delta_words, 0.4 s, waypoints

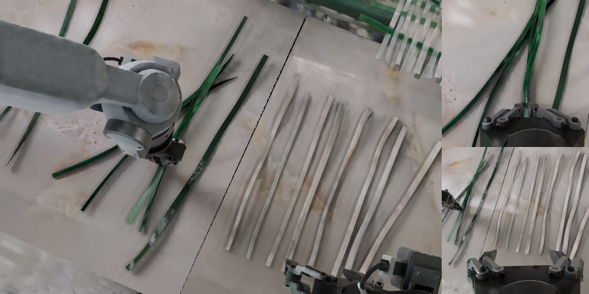R 134 799 64, -21 90 39, 95 28 -13, 89. L -102 933 253, 0 100 0, 95 0 -30, 10. Camera 956, 0 96 29, 100 0 0

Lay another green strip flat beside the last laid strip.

R right 0 open 1 L left 47 up 26 away 36 tipaway 0 close 10
